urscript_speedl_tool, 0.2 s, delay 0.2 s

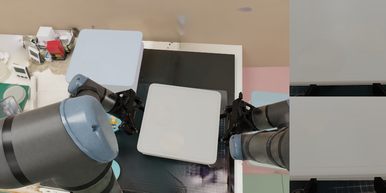R 191 959 403, -68 72 14, 20 0 98, 87. L -77 958 439, 67 73 -13, -20 1 -98, 87. Camera 987, -7 86 50, 100 8 0

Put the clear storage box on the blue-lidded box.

speedl(in_tool([-0.001, 0.001, -0.003, 0.00, 0.00, 0.00]), a=5) # right
rq_move(0) # right
speedl(in_tool([0.000, 0.000, 0.000, 0.00, 0.00, 0.00]), a=5) # left
rq_move(2) # left
